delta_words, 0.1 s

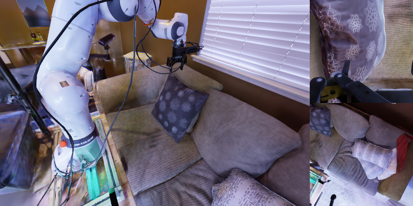R 152 365 904, 0 100 0, -91 0 -42, 88. Camera 878, 0 58 81, 100 0 0

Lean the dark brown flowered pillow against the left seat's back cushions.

done
